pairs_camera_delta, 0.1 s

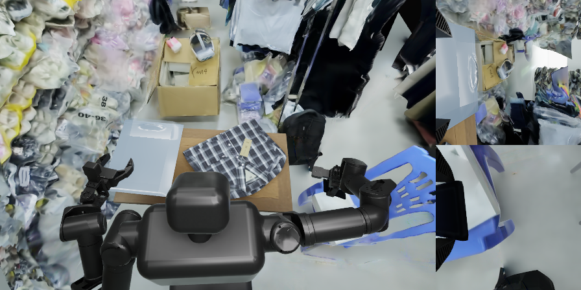R 573 218 1309, 9 44 89, 26 -88 40, 69. L -399 43 1063, 22 -67 70, 97 19 -13, 94. Camera 1132, 0 -49 -87

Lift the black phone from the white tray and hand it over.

R: position x=-25 y=-41 z=-38 rotation rx=+7.9 ry=-3.8 rz=+12.5 grip=-21 | L: position x=+0 y=+0 z=+0 rotation rx=+0.0 ry=+0.0 rz=-0.1
